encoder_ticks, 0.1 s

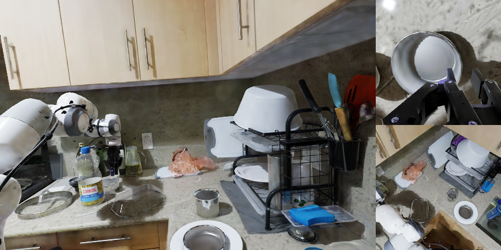R joints 37 52 10 -63 -7 105 108, 532 499 71, -12 -8 -99, 88 45 -15, 28. Camera 88 -642 457, 68 73 -12, 72 -69 -8
2466,2634,2160,1333,1963,3239,3279,28

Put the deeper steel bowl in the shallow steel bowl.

2460,2627,2158,1279,1967,3302,3283,28
